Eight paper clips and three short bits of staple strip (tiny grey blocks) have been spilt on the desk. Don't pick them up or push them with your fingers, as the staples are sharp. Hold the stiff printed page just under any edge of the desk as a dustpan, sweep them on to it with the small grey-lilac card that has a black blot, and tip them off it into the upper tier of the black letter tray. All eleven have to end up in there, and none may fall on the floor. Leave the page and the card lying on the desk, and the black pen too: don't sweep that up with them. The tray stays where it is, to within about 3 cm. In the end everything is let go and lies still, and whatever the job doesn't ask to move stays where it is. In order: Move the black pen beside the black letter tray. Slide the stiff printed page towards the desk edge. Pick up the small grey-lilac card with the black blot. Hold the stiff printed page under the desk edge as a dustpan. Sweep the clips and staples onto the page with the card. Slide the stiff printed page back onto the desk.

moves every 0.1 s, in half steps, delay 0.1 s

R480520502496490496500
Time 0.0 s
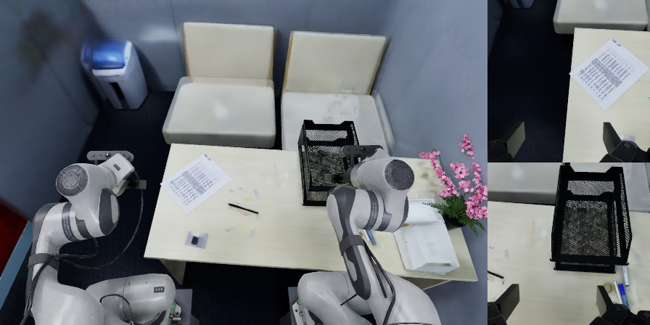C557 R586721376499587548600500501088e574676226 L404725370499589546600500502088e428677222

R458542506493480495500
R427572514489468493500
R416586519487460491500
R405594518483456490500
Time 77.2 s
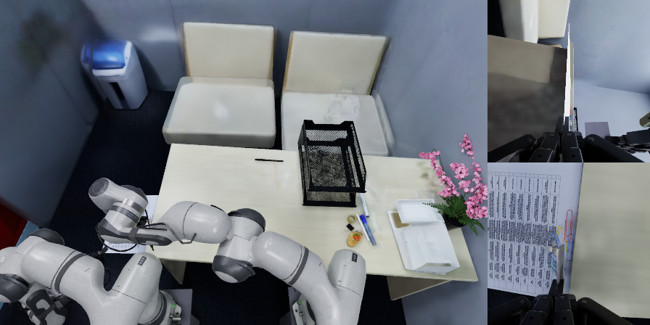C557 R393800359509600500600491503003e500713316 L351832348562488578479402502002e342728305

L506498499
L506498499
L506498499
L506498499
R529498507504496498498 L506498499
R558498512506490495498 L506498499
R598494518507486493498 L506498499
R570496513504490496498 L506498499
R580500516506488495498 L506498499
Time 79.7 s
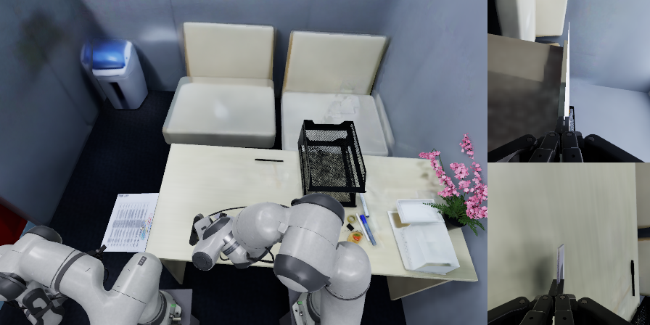C557 R484803370512570570518429568003e537659301 L352826348562488577479402501002e343723305

R531518505511478493498 L504478498
R515530504508488497498 L510478499
R501536506504496498498 L518482500500496500498
R494530505 L522484500
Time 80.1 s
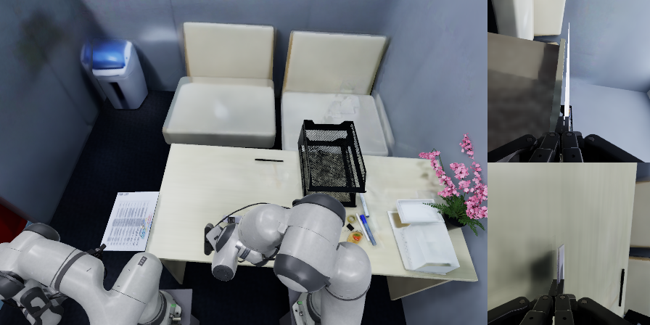C557 R491807370505565576504424565003e537659301 L354821348562487577479402501002e344718306

R492512505 L522488500
R494502503 L518488502
L510492501
L504496500
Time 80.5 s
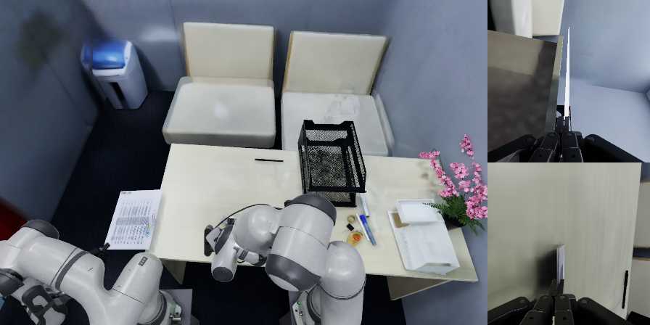C557 R490810370505565576504424564003e533662302 L359819348561487578479402501002e345714307

hold
L496500498
L496500498
L496500498
hold
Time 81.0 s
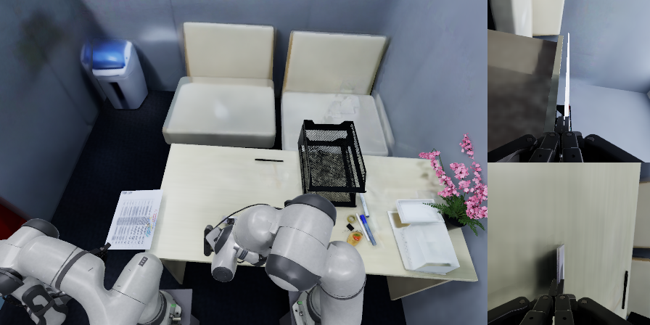C557 R490810370505564576504424564003e533662302 L359818348561488578479402501002e345714307

hold
hold
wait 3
R500500500500500500514
R500500500500500500513
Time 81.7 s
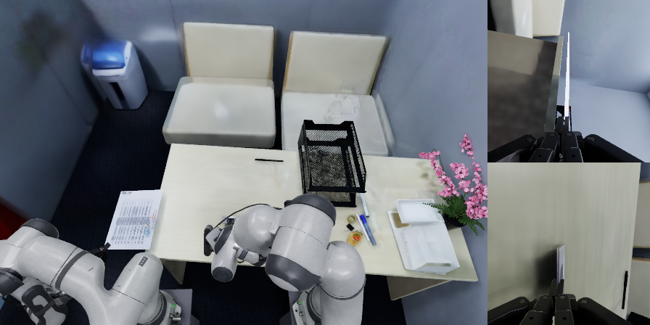C557 R490810371505564576504424564004e533662302 L359818348561488578479402501002e345713307

R500500500500500500510
hold
hold
hold
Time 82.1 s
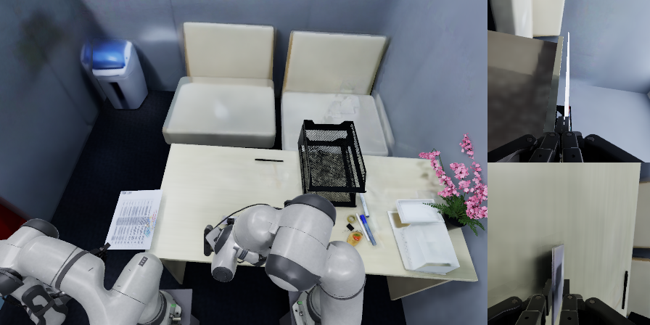C557 R490810371505564576504424564016e533662302 L359818348561488578479402501002e345713307

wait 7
R501500486 L507494505
R499500470 L515486512
R500498458 L531474525500502500498
R500496460 L540468534500504502498
R500496464 L551460543500506502498
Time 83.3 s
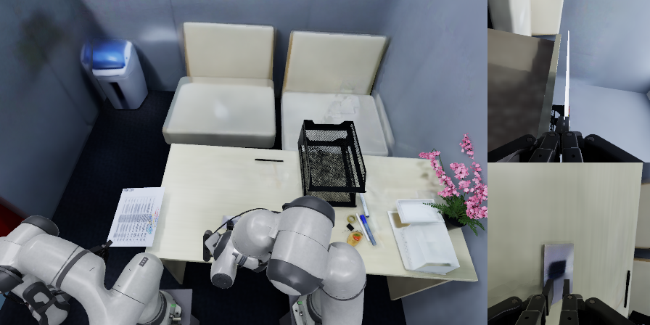C557 R489810365504564576504423564016e533661300 L363815351562487578479402501002e347709309

R500498464 L555454546498506500498
R501478470 L561450548498506500498
R502460480 L563450548500506502498
R509422493500502502500 L568452549
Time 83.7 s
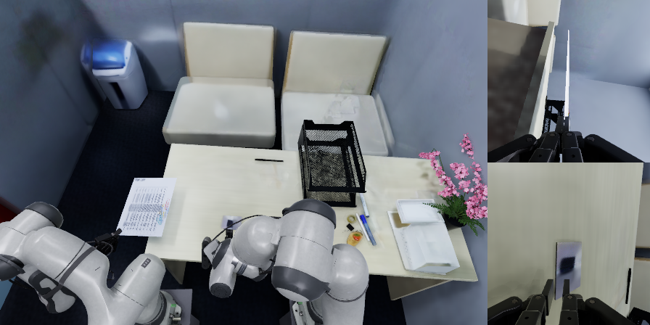C557 R489808358504564577504423564016e537659297 L375805361565488575479402502002e354697314

R516400498498504502500 L570456549500504500498
R549396505495514511507 L575458546
R578408512492524519507 L575458546
R602424517493528525513 L579462546
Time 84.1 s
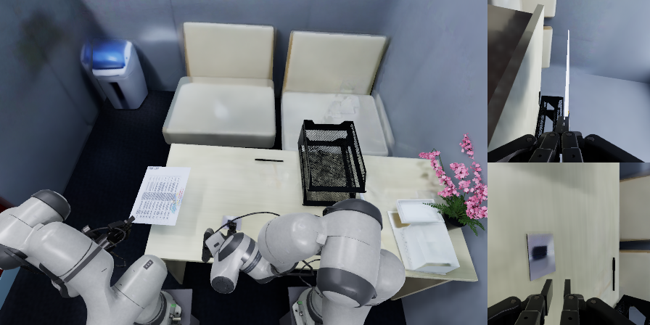C557 R494789359506566575514425564020e560652293 L390795371567488573479402503002e362686318

R604424515491532527509 L581464546498502500498
R604426513491532527514 L583468545
R604424515491532527508 L583466545
R604426515491532529513 L583466543
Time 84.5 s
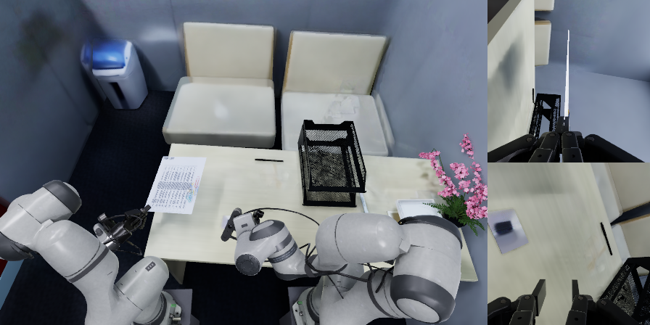C557 R515773363509571570545435561037e597654285 L407787380568488572479402504002e372677320

R606428515491532527508 L583466543
R604426515491530527513e721686515 L581466546
R600428512491530527508e704726543 L583466545
R600430510489532531513e644712497 L583466545
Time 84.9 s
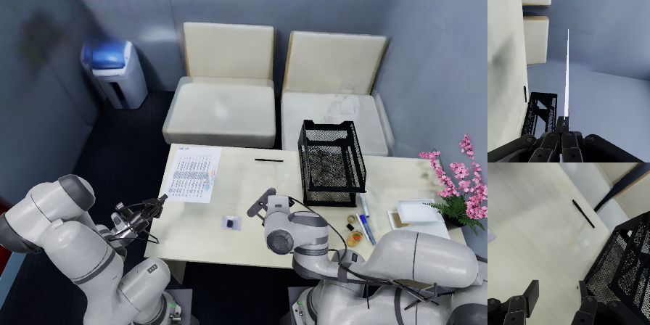C557 R536757367510576564570449550053e632677272 L424780389568488572479402504002e383670321

R612422516491536533508e565658413 L583466545
R619420522493534529513 L585468545
R606430515493532525508 L587470545
R592426514491530527514e480526424 L589472541500498502498
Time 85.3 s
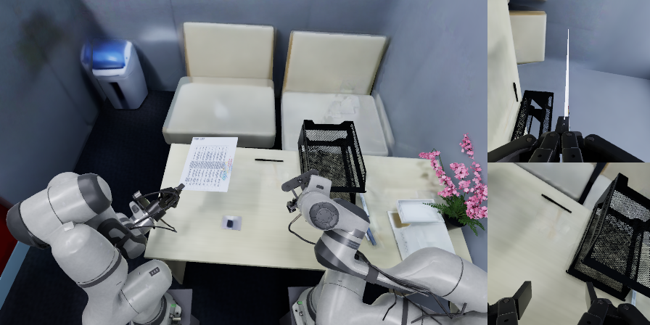C557 R559742371507582557591471530068e648708263 L442773398568488572479402504002e395664322

R594424516491530529508e475506434 L589474541
R596428516493530527512 L590476537
R592436512493528525507 L592480536
R557454510494518519508e475476469 L594482536500498502498
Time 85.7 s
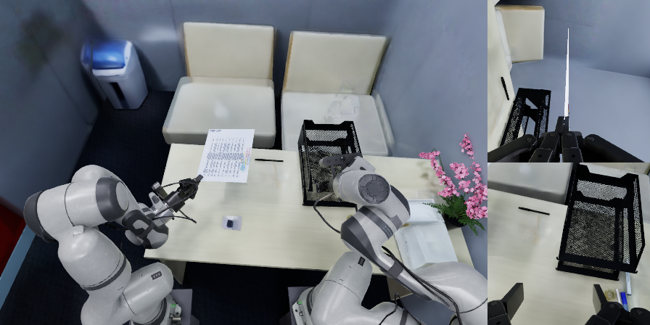C557 R579727374502586551599493508084e643711250 L461768405568489573480402503002e407660321

R537468508495510513500e475466474 L594484536
R516488502498506502500 L598486532500500504498
R508496495 L596490530
R496498496 L595492528
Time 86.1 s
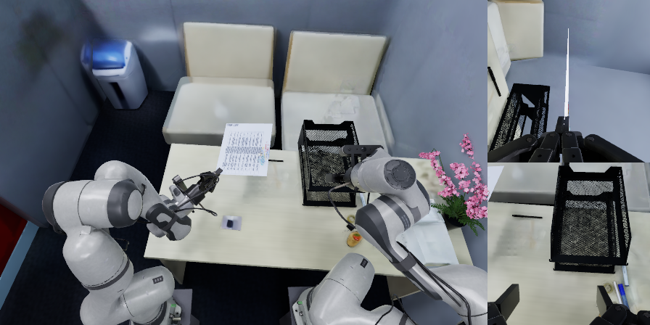C557 R586721376500587548600500501089e640706245 L482765411568490573482402503002e415660322

R496498498e486490485 L597496528502498502498
Re482488480 L599498526
L601498525500500504498
L599500526
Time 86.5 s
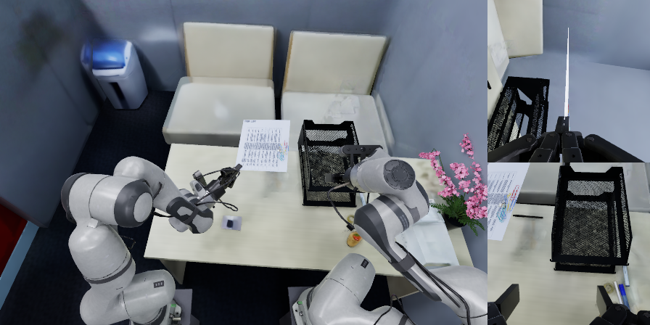C557 R586721376500587549600500501089e638705244 L502763416568490573483401503002e421662327

L597498526500498504498
Re487490487 L595500524
Re482486482 L595500522500500504498e507534544
L588500519503500506498e502534542
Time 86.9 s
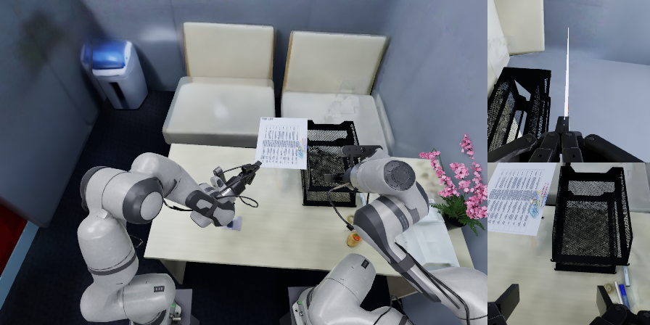C557 R586721376499587549600500501089e637704243 L522763419568492573486401502002e426666333

L579502520503498508498
L573502510501498508498
L575500506501500510498
Re487492487 L560498516503498510498
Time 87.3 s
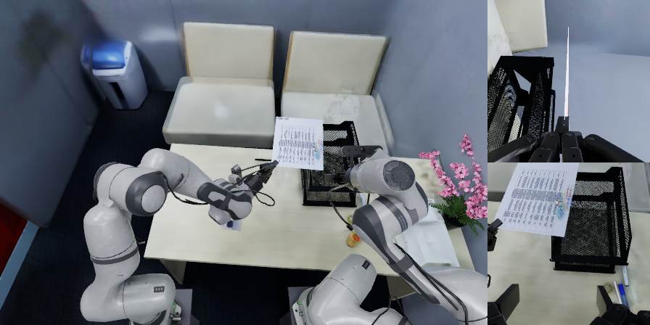C557 R586721376500587549600500501089e635703241 L540763421569495572492400501002e426675341

Re484490486 L558504516503498508498
L563500503503500506498
L553500506501500508498e440638561
L531498507e452610541
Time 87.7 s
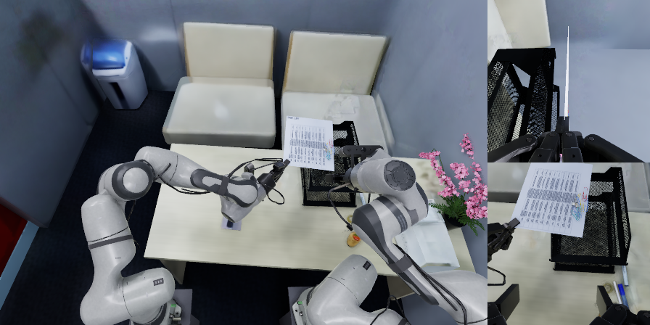C557 R586721376500587549600500501089e634701240 L552764422569499572498400500002e413694355

L513496513
L506498503
L512490499
L501498506
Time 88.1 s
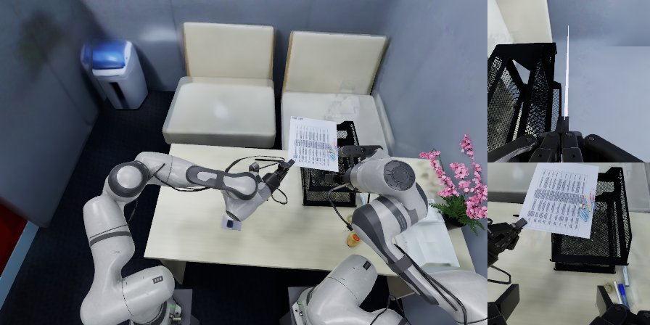C557 R586721376499587549600500501089e634701240 L556764422569500572500400501002e407708360

L495500509
hold
hold
hold
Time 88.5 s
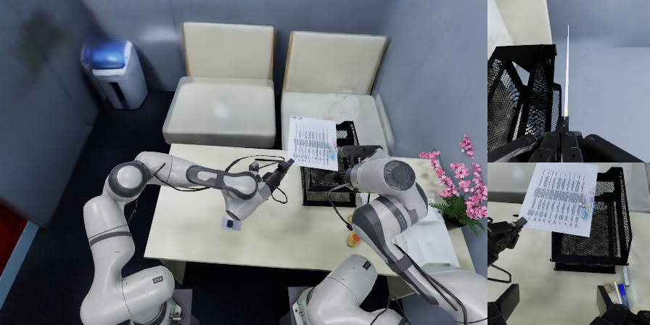C557 R586721376499587549600500501089e634701240 L555764423569500573500400500002e407708360

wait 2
L499498510502504502498
L496498519502510504498
L491500533501516506498
L488498539501518506498
L492496541500520504498
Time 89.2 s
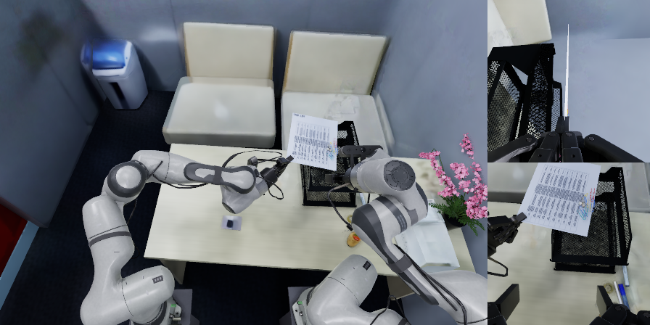C557 R586721376499587549600500501088e634701240 L554764428574501567503400499002e407708360

L498496538500520504498
L500496536501520506498
L502494536503518508498
L505488528505516512498e522492502
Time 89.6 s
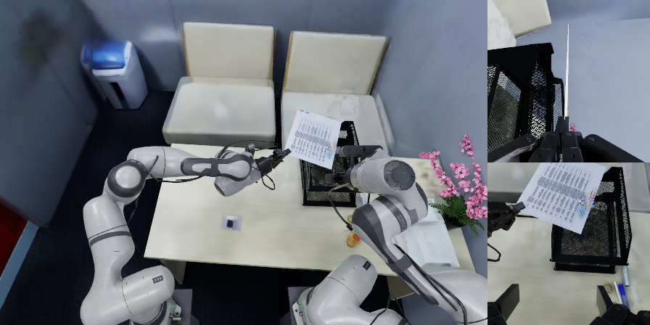C557 R586721376499587549600500501088e634701240 L553763436582504557507400496002e407709360

L507488523505512513498e526482499
L510484515506510515498
L507484513506510515498
L505486510506506515498
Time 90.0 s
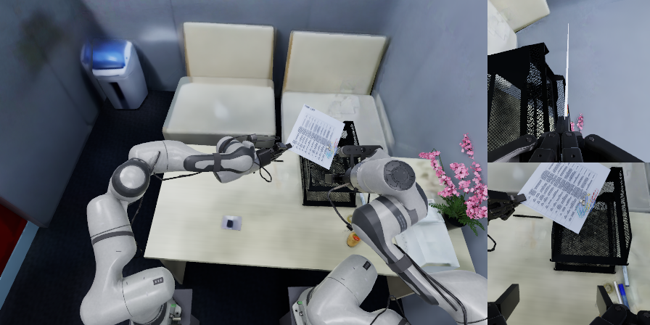C557 R586721376499587549600500501088e634701240 L554760440586509550516402490002e411707360

L505486506506504517498
L510486499508502517498
L512484497506500517498
L508488497506498515498
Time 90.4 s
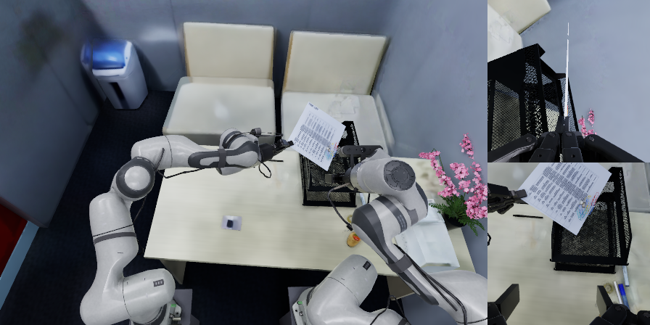C557 R586721376499587549600500501088e634701240 L556757441586517548527405484002e417701359

L508486495508498515498
L510484495508498517498
L510484495508498517498
L512478495508500517498
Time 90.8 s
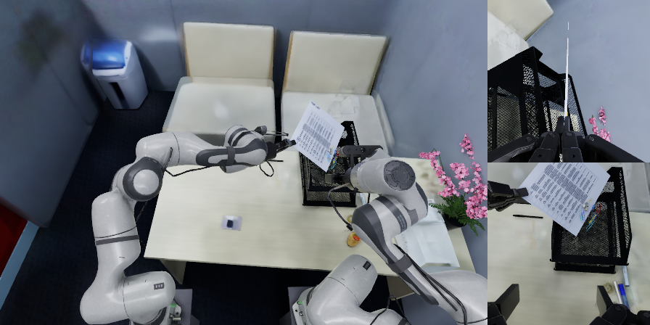C557 R586721376499587549600500501088e634701240 L558754440584524549538410479002e424692354

L512480497506500515498
L510484497506498515498e552456462
L513482495508498517498e558454458
L517478490508498515498
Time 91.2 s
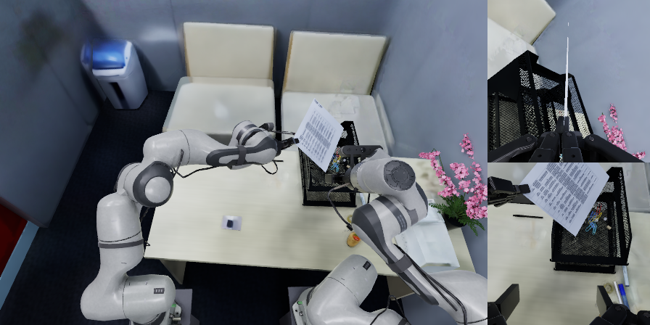C557 R586721376499587549600500501088e634701240 L560750439580531551548417474002e433685349

L515482492506498515498
L504492504505498512498
L506492499503500508498
L500494500e518486482
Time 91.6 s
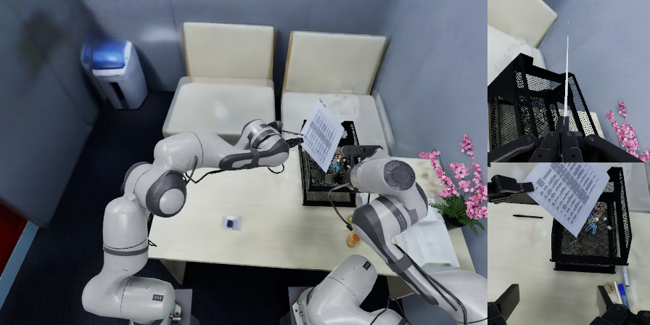C557 R586721376499587549600500501088e634701240 L564746437577536552556423470002e441679343

L496498502e512486485
hold
hold
L491500507
